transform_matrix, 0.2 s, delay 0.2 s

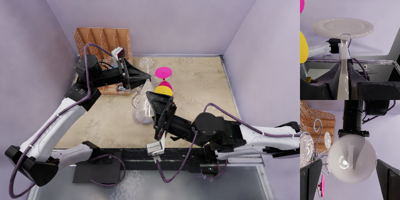R 109 11 434, 44 90 -5, -1 5 100, 88. L 215 20 437, 27 -96 -1, 4 0 100, 11. Camera -112 11 856, 48 -1 -87, -1 -100 0
right matrix: -0.900 -0.006 0.436 0.109 0.435 0.055 0.899 0.011 -0.029 0.998 -0.046 0.434; gripper: 0.088
left matrix: 0.961 0.039 0.274 0.215 0.274 0.000 -0.962 0.020 -0.038 0.999 -0.011 0.437; gripper: 0.011

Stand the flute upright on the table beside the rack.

right matrix: -0.900 0.009 0.436 0.113 0.436 0.026 0.900 0.017 -0.003 1.000 -0.028 0.439; gripper: 0.089
left matrix: 0.961 0.039 0.274 0.215 0.274 0.000 -0.962 0.020 -0.037 0.999 -0.011 0.437; gripper: 0.000
